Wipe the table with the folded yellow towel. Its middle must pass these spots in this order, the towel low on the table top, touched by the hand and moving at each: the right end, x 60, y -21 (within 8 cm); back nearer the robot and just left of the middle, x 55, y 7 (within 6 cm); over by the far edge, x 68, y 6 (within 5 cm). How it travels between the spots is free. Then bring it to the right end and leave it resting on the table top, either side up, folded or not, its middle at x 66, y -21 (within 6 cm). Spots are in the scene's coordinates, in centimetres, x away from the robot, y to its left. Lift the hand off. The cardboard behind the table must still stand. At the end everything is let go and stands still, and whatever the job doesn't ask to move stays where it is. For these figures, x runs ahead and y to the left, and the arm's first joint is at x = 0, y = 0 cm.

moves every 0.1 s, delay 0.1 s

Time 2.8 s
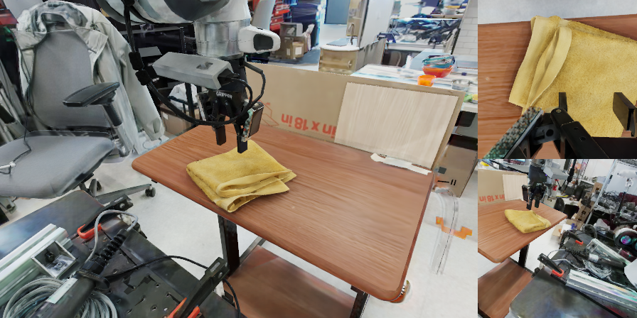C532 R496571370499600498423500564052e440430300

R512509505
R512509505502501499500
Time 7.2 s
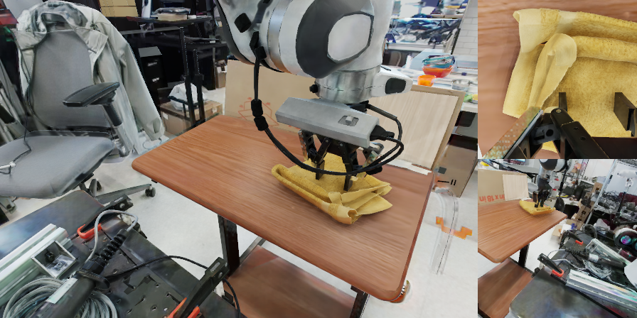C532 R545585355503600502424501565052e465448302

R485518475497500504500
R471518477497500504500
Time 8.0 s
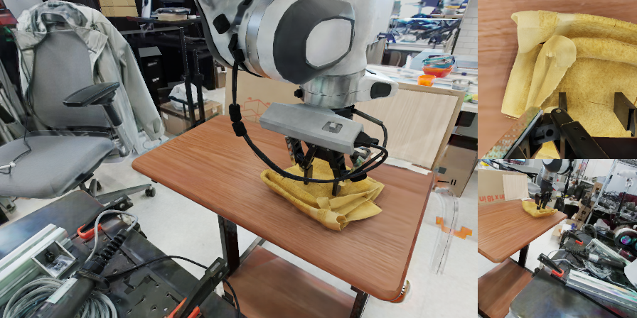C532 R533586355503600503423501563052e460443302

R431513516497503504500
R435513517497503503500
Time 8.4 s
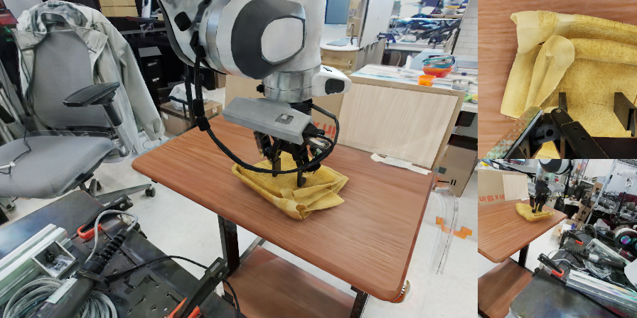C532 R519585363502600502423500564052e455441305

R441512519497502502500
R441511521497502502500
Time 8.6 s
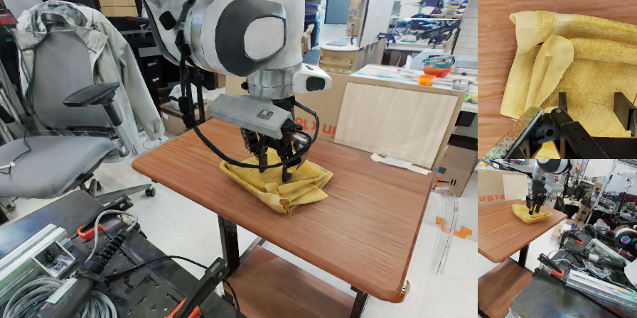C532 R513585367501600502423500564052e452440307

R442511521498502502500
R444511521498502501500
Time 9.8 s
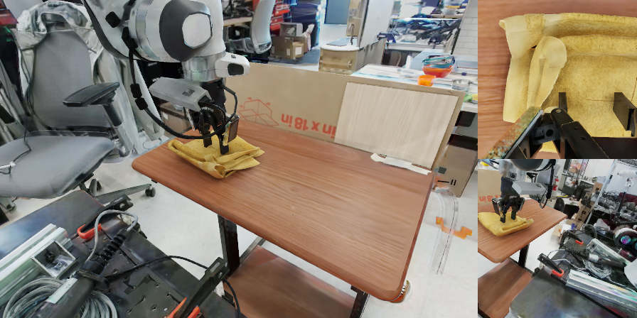C532 R485585395500600503423498564052e442442318

R525516539497502500500
R534517531497502500500
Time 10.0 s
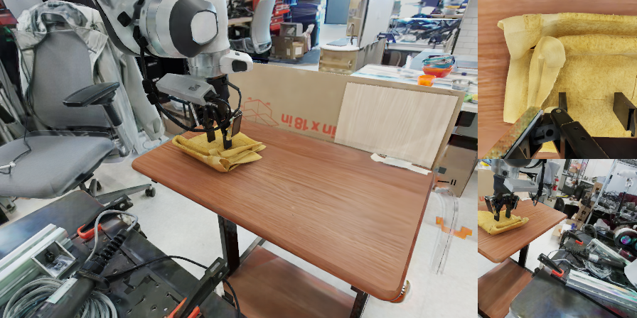C532 R488585403500600503423498564052e444446321

R540518523497502500500
R546518510497502500500
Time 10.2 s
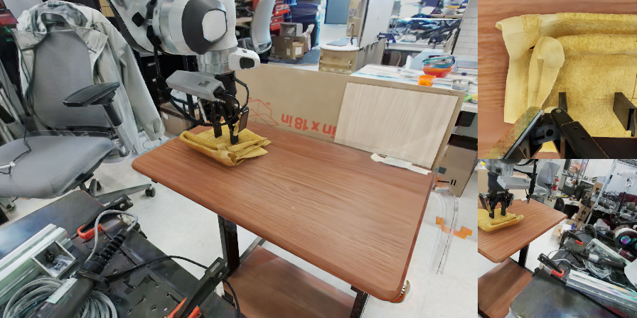C532 R493585407500600503424498565052e446449323

R549518499496501500500
R548518484496500501500
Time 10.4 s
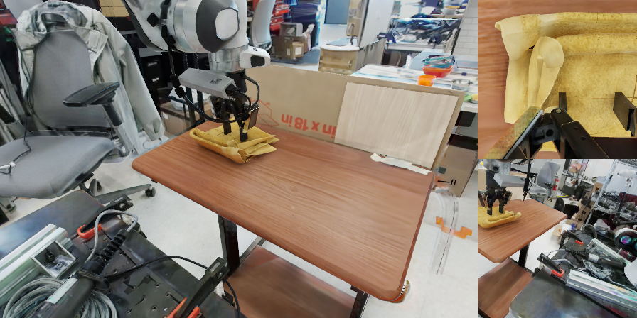C532 R500585409501600503425498566052e449452324

R545519473496499501500
R541519466496499501500
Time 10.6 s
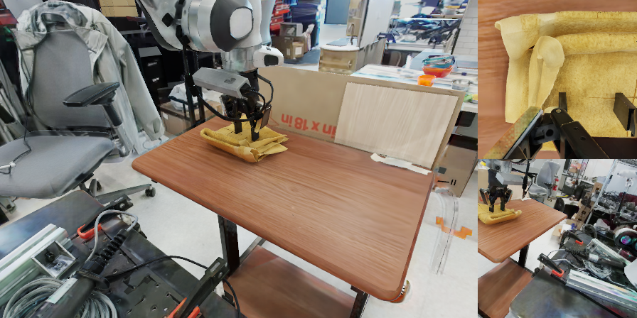C532 R507585407501600503425499566052e451453323

R537519461496499501500
R534519458496500501500
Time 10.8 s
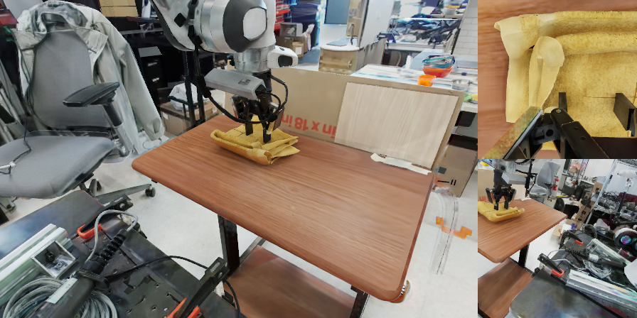C532 R513585403501600503424499565052e454454322

R531519457496500502500
R530518454496500502500
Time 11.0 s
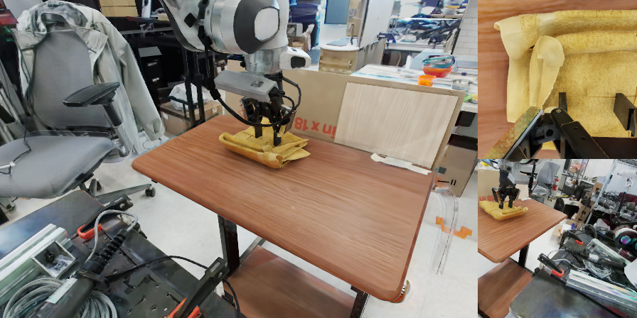C532 R517585400502600503424499565052e455454320

R530518451496500502500
R528518450496500502500
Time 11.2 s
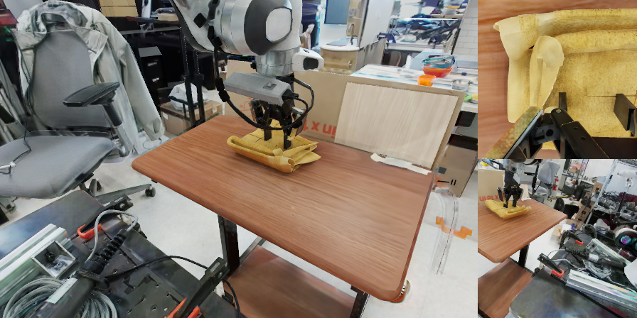C532 R523585395502600503424499565052e457454318

R527517449496500502500
R525516448496500502500
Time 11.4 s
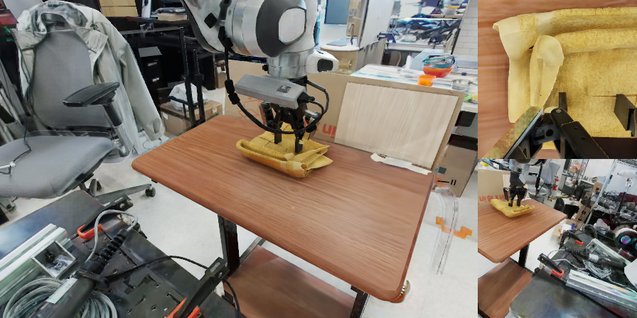C532 R528585390502600503424499565052e459454316

R523516448496500502500
R523515448496500503500
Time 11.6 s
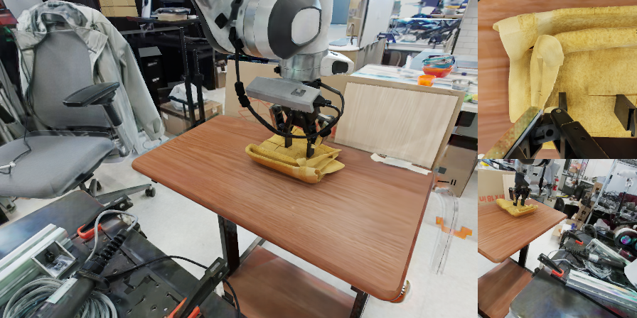C532 R533585385502600503424500565052e461454314

R522515447497500503500
R521515449497500503500
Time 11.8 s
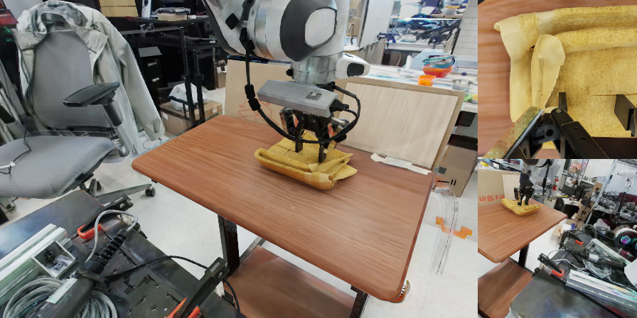C532 R540585378503600503424500565052e464454311

R521515450497501503500
R518515454497501503500
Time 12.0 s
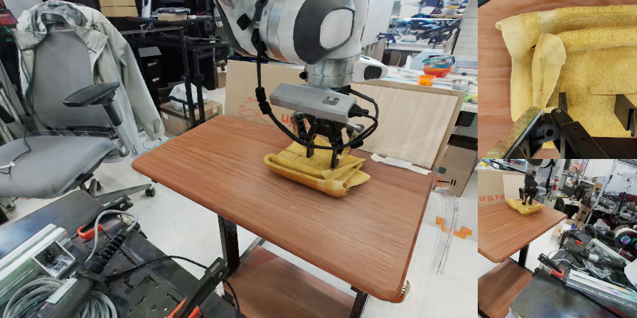C532 R544585372503600503424500565052e465454309

R515515460497501503500
R512514466497500503500
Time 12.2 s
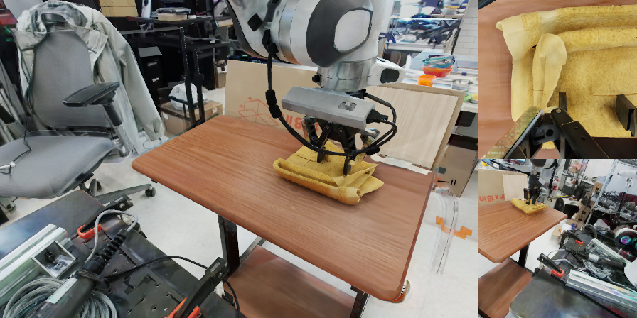C532 R547585368503600503424501565052e466454307

R507514473497500503500
R505515477497500503500
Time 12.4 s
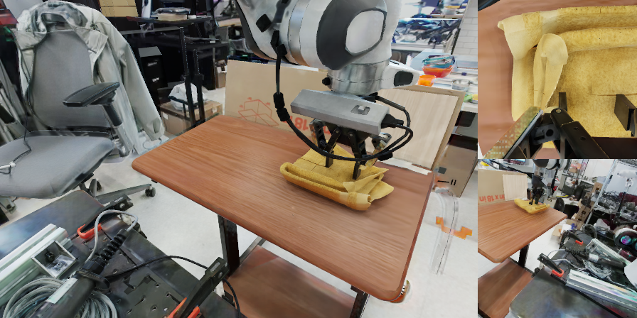C532 R550585364503600502424501565052e467454306

R504515480497501503500
R504516482497501504500
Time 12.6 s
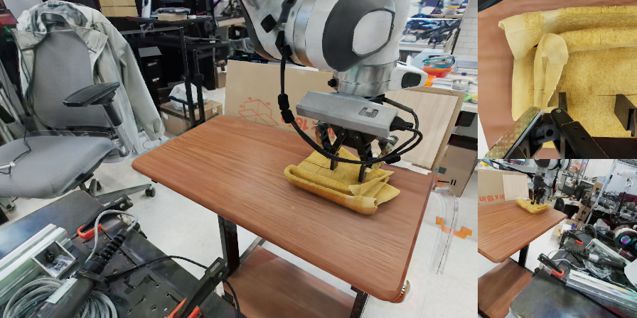C532 R552585361503600502424501565052e468454305

R504516484497501504500
R504516484497500504500
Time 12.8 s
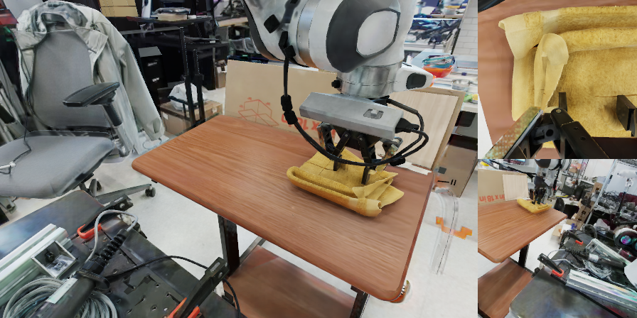C532 R553585360503600502424501565052e468454305

R504516485497500503500
R503517486498500503500
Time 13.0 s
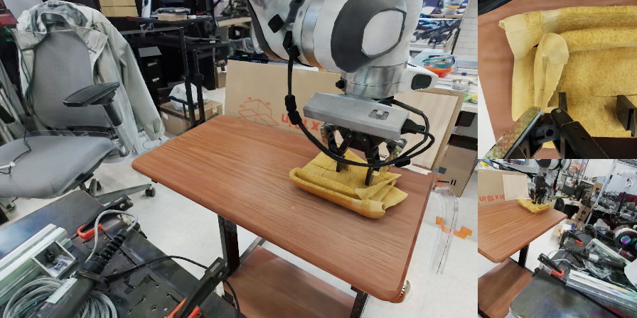C532 R554585359503600502424501565052e469454304

R502517486498501503500
R500517488498501503500
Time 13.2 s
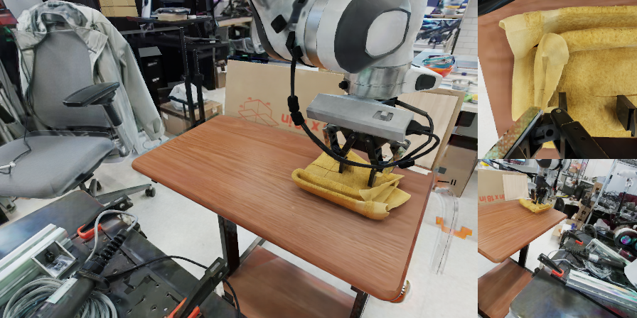C532 R554585359503600502424501565052e469455304

R499517490497501503500
R497517491497501503500
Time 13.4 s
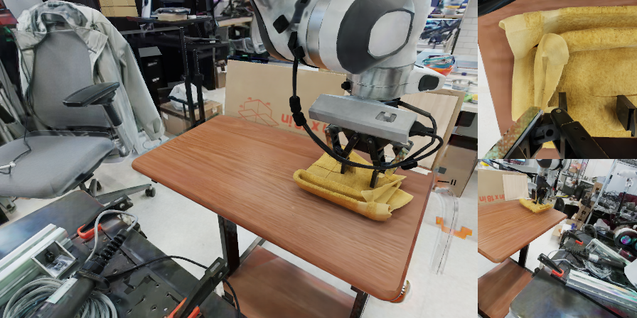C532 R555585358503600502424501565052e469455304

R497517491497500503500
R500500500500500500500
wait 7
R499492499
R499483499
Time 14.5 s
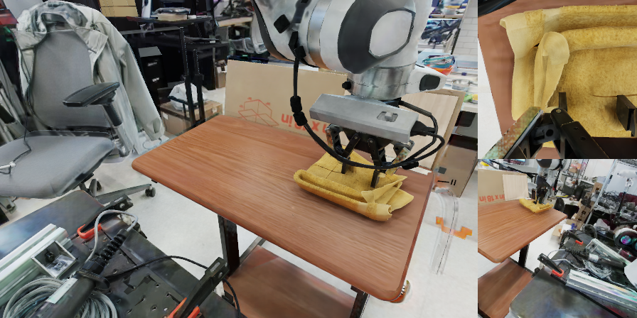C532 R555585358503600502424501565052e469455304

R498469499
R497455498
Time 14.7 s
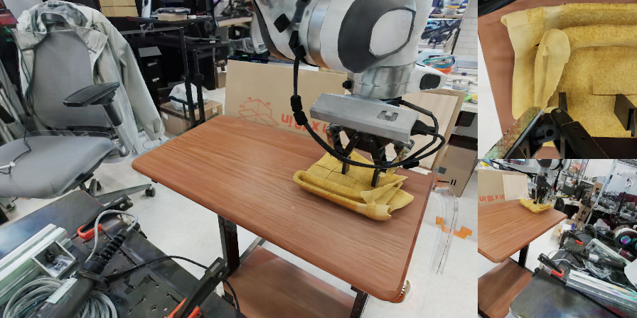C532 R556584358503600502424501565052e469454304

R494445495499500501519
R490440491499500501519
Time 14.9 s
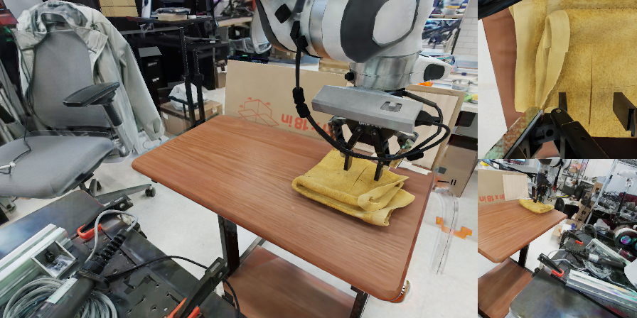C532 R557580358504600503424501565053e468452303

R486444489499500502533
R483451486499500502525
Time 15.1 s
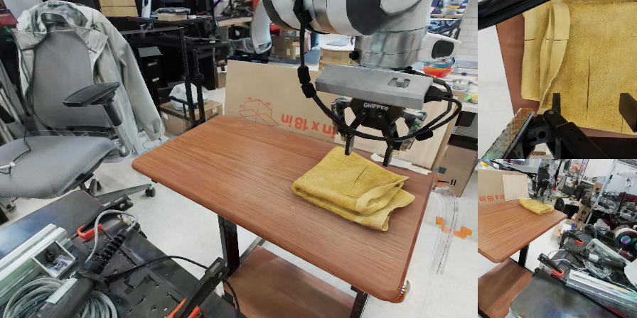C532 R557570358505600503424502565072e465448301

R483467487499500502516
R484480490499500502508
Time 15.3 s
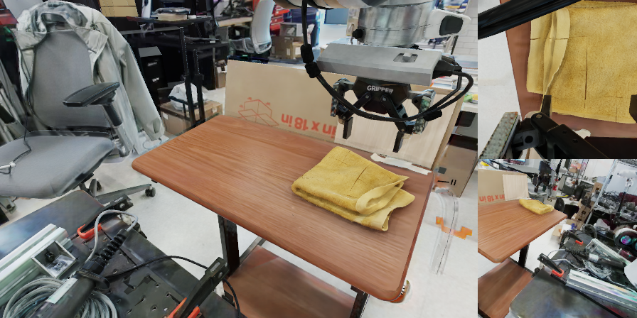C532 R556565357505600503424502565088e463445300

R485489492
R487494494
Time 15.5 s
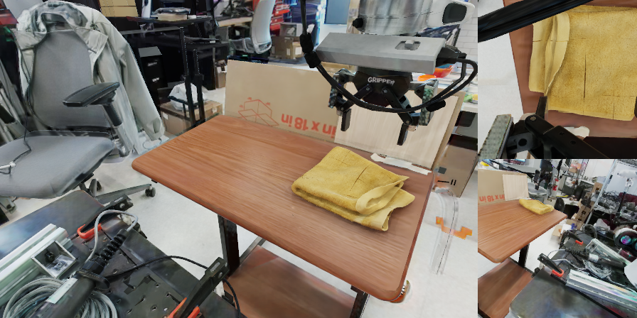C532 R556563356504600503424502565088e462444299

R489494495
R490493495
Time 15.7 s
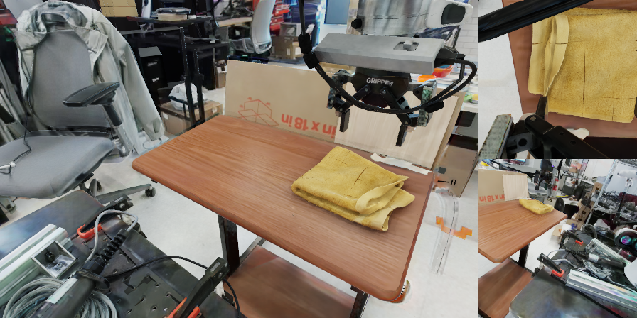C532 R555564356504600502424502565088e462443299

R491493496
R493493497
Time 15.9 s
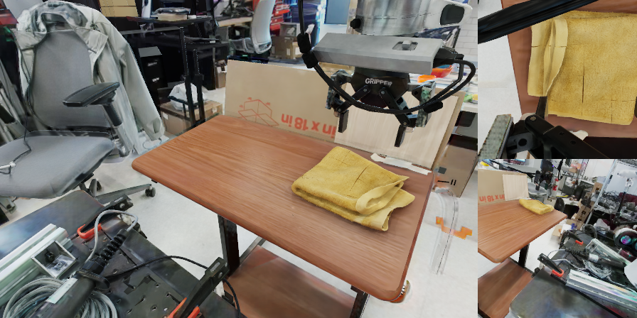C532 R554563356503600502424501565088e461443298

R495495499
R498498500
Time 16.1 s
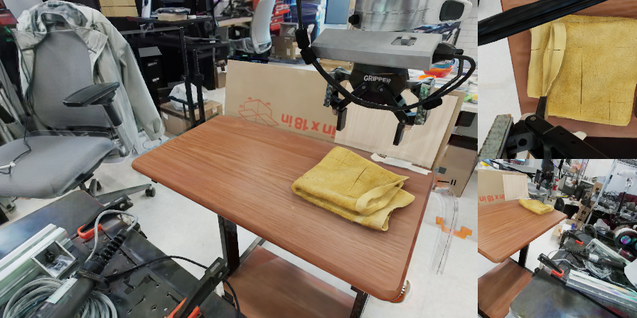C532 R553562355503600502424501565088e461442298

hold
R501503501
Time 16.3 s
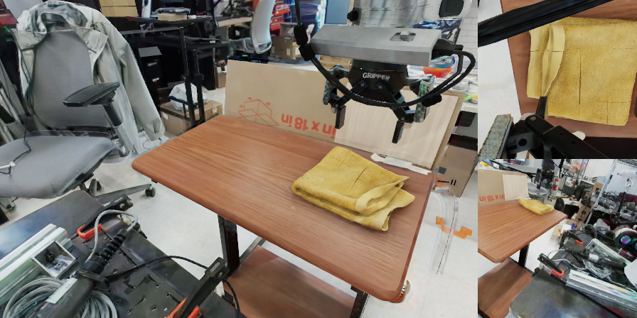C532 R553561355503600502424501565088e460441298

R501503501
R502502501
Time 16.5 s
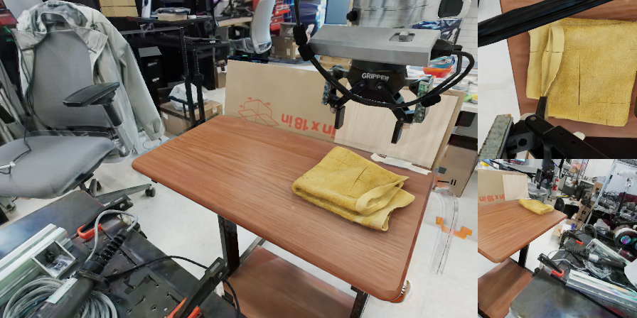C532 R552562355503600502424501565088e460441298

R502502502
R503502502
R503502501
R503502501
R503502501
R503502502
R502501502
R503501502
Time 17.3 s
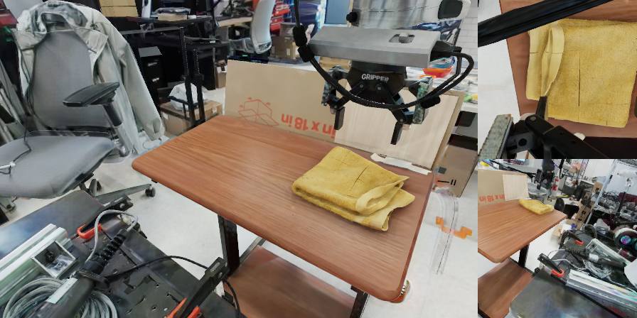C532 R552562355502600502424501565088e460441298

R503500502
R503500502
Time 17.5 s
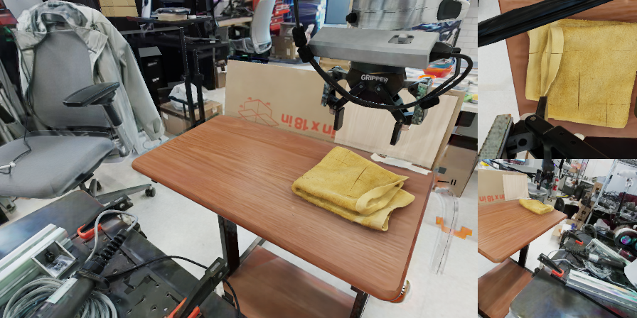C532 R552562355502600502424501565088e460441298

R503500502
R502500501
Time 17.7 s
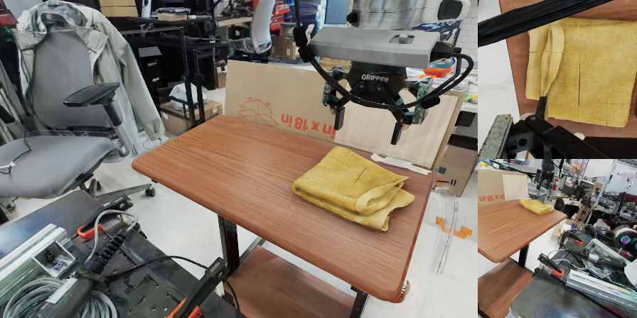C532 R552562355502600502424501565088e460442298

hold
hold
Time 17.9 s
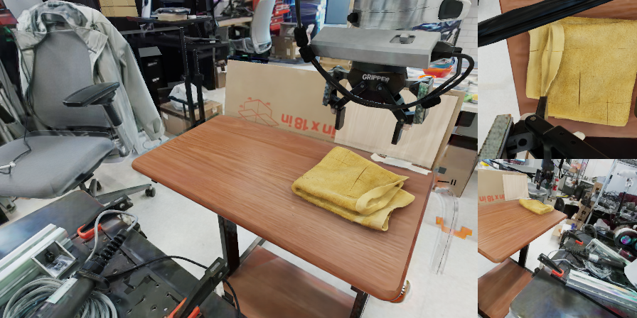C532 R553562355503600502424501565088e461442298

hold
hold
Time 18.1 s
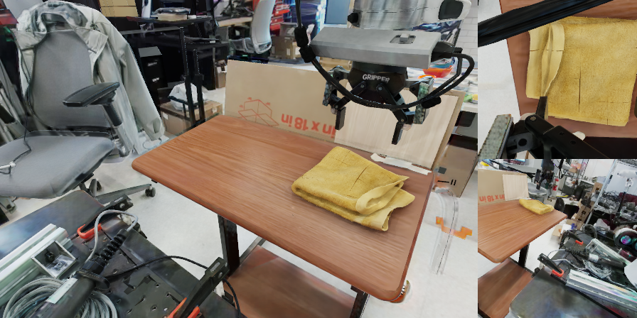C532 R553562355503600502424501565088e461442298

hold
hold
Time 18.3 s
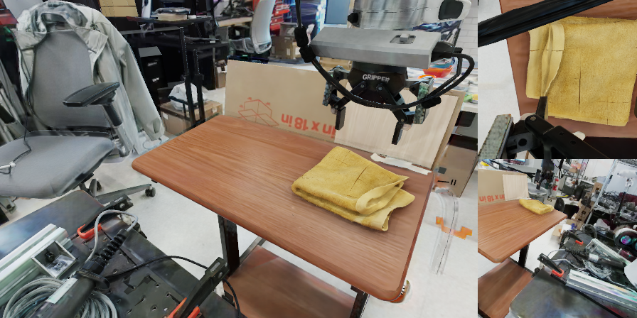C532 R553562355503600502424501565088e461442298

hold
hold
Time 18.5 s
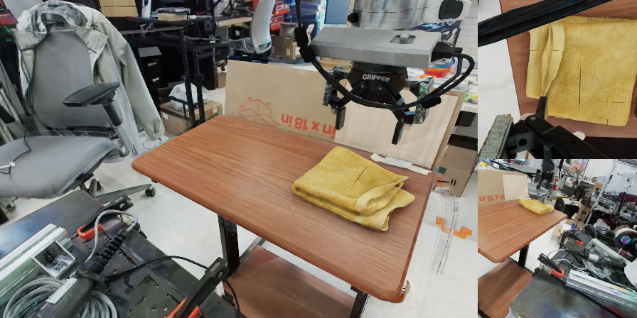C532 R553562355503600502424501565088e461442298

hold
hold
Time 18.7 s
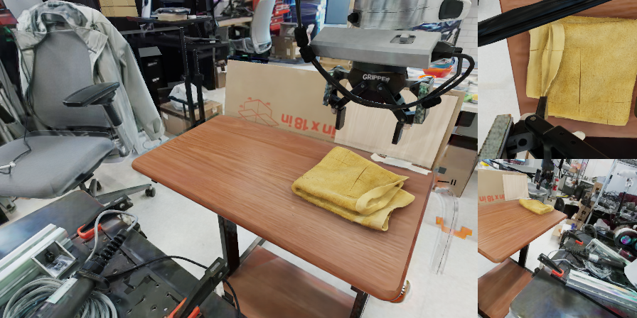C532 R553562355503600502424501565088e461442298

hold
hold
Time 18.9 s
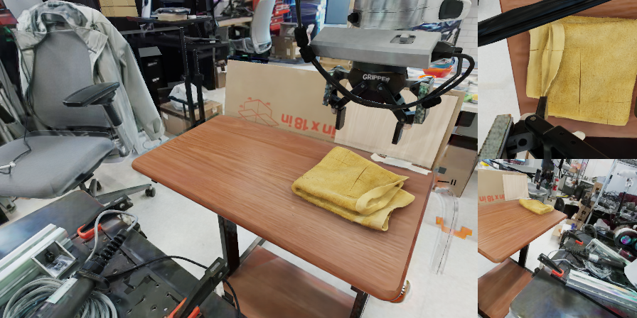C532 R553562355503600502424501565088e461442298

hold
hold
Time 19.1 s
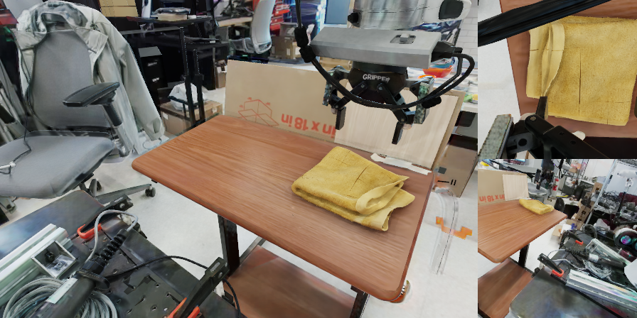C532 R553562355503600502424501565088e461442298

done
